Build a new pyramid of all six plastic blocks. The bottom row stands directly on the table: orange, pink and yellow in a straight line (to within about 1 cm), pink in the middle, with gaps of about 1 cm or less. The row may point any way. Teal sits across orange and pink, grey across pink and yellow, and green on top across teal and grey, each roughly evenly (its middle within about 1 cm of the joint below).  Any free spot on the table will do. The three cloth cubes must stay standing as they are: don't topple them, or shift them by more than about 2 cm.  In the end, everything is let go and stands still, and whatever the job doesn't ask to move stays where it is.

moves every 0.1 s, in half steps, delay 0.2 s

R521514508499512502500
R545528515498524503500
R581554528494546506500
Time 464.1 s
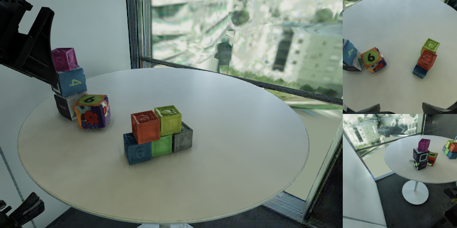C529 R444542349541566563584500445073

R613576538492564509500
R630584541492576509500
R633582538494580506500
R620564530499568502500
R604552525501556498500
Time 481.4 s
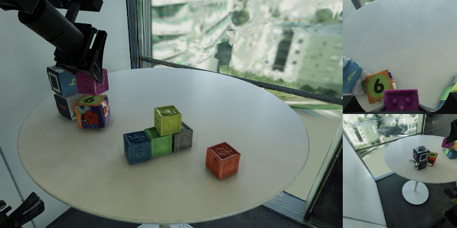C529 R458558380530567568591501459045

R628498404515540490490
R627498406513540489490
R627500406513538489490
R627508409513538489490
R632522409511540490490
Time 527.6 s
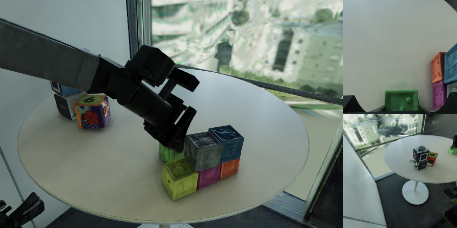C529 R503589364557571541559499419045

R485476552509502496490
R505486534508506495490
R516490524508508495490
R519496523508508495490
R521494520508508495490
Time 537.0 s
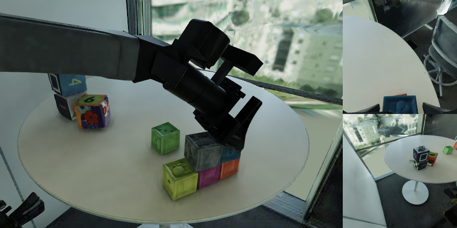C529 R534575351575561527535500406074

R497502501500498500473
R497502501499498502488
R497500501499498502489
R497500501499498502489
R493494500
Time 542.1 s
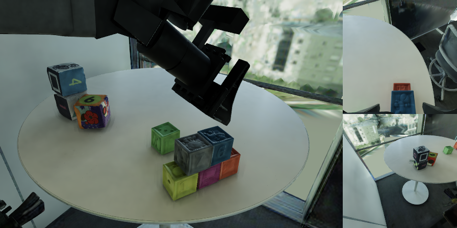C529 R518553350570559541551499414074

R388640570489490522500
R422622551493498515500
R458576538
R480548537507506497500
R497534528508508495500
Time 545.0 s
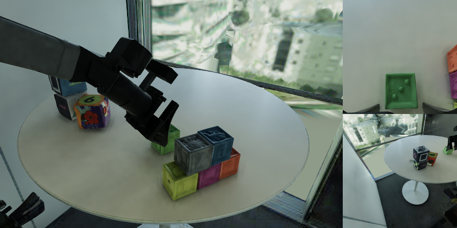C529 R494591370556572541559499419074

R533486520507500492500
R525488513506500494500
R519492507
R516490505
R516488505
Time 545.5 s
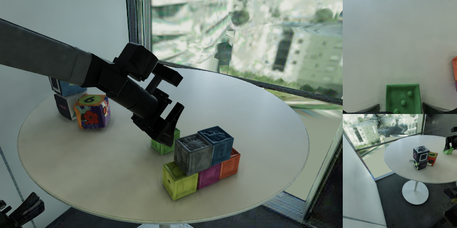C529 R497591373558570542559500419074

R513488506
R513488506
R512490503
R509494501
R505498499
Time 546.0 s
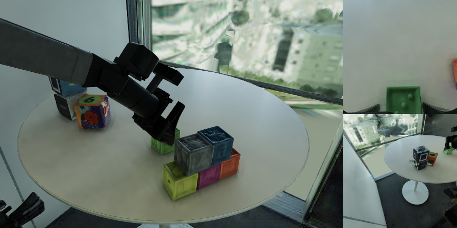C529 R498590374559569543559500419074

hold
hold
hold
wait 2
R497500501498498499460
R497500501498498499460
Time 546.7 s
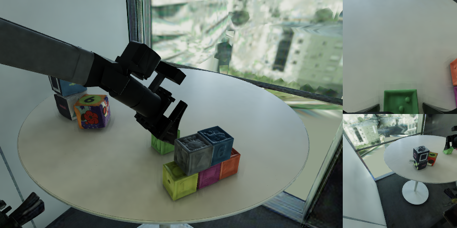C529 R499590374559568543558500419074

R498500499500500500473
R500500500500500500488
R498498499500500500489
R498498499500500500489
R495472497
R494446494
R490396485500504500490
R492350479501508498490
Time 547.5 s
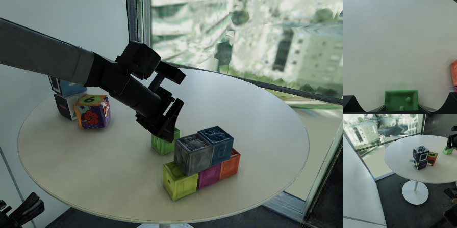C529 R499589374558569542559500419045

R505320454504512498490
R517306429505514496490
R546346390501518498490
R566396360499518502490
R568458361493516508490
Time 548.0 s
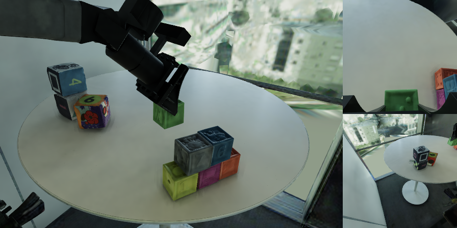C529 R504561369563566542555501417045

R557496375491510511490
R539510421495502509490
R528522458496494507490
R511536490498492508490
R504538505499492506490
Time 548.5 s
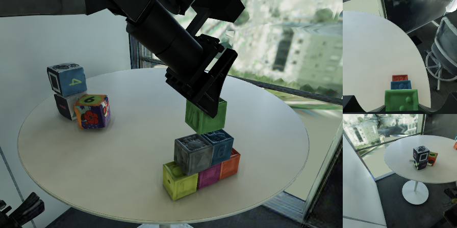C529 R520555344567567533545499410045

R500528507
R501524505
R502520504
R502516504
R502512504
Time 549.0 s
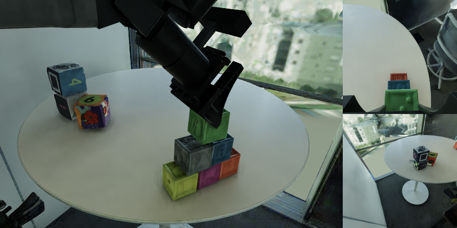C529 R520560345564569534547500412045

R502512504
R502512501
R502512501
R502510501
R499508502
R499504502
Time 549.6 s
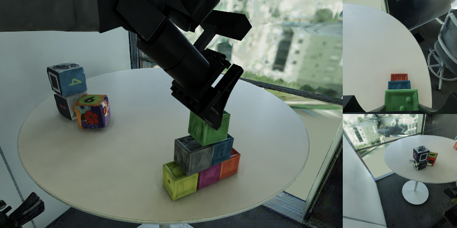C529 R521561345564569535548500412045

hold
hold
hold
hold
hold
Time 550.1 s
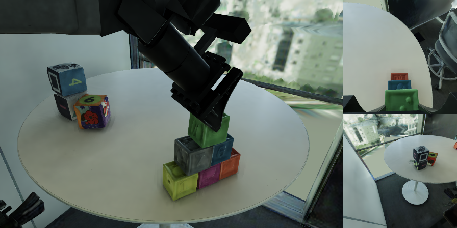C529 R521562345564569535548500412045

R498500499
R496504500
R496504500500500500529
R498498499501500498529
R496496500500500500522
R496490500
R482462491
R470438484
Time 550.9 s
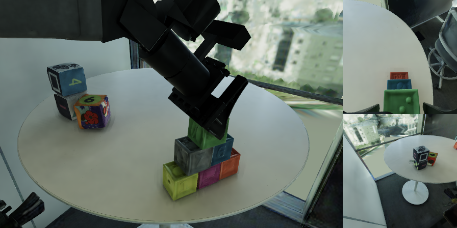C529 R521564345563569534548500412075

R438416467
R412392452
R404398449
R411420454
R431458463
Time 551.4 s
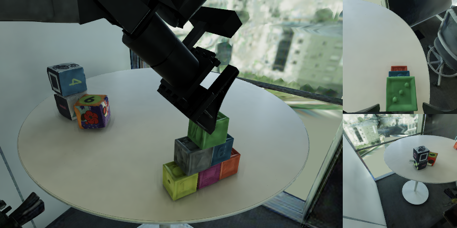C529 R512554340564569535548500412074

R445490471
R464502483497500505500
R475498487
R484488492
R485482493
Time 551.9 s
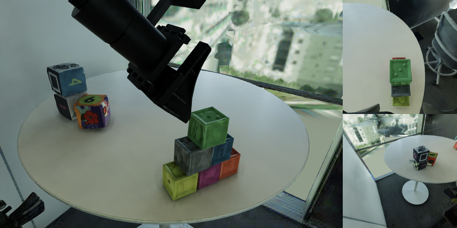C529 R504550336564569535548500412074

R485480493
R485480493
R485482493
R489490496
R492498498
R496508500
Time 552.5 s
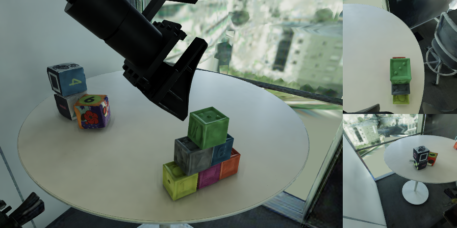C529 R502548335565568535548500412074

R500510500
R499508502
R502504501
R503504502
R503504502
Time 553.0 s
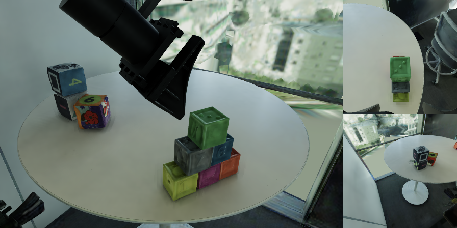C529 R501547335564568535548500412074

R502504504
R502504504
R502504504
R503504502
R503504502
R503504502
R503504502
R503504502
R502502501
R502500501
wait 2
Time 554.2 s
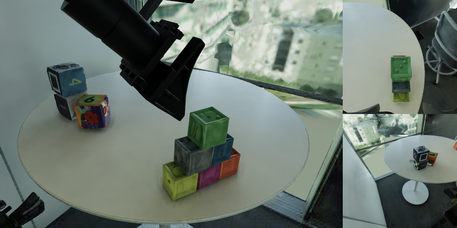C529 R501548335564569535548500412074

hold
hold
hold
hold
hold
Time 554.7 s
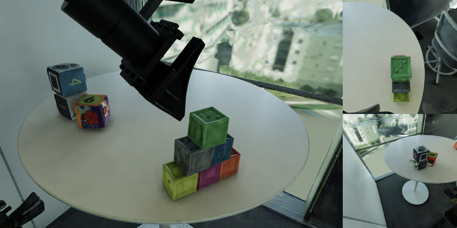C529 R501548335564569535548500412074

hold
hold
hold
hold
hold
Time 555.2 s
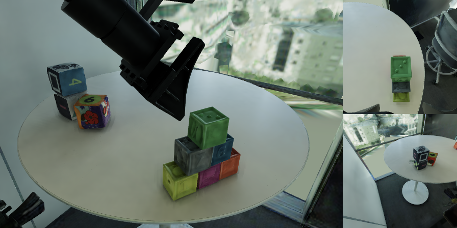C529 R501548335564569535548500412074

done
